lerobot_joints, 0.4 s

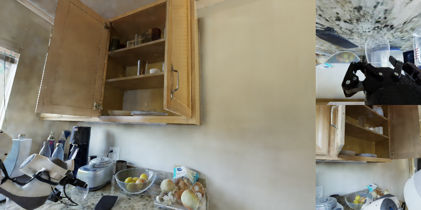R joints -78 -63 111 -133 -18 202 85, 563 352 80, 81 4 -58, -6 100 -1, 88. Camera 8 -420 446, 88 44 17, 44 -90 4
{"j1.pos": -77.6, "j2.pos": -62.6, "j3.pos": 111.4, "j4.pos": -132.9, "j5.pos": -17.8, "j6.pos": 202.0, "j7.pos": 85.1, "grip.pos": 100}

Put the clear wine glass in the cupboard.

{"j1.pos": -78.1, "j2.pos": -63.8, "j3.pos": 111.5, "j4.pos": -132.2, "j5.pos": -17.6, "j6.pos": 202.6, "j7.pos": 85.9, "grip.pos": 100}
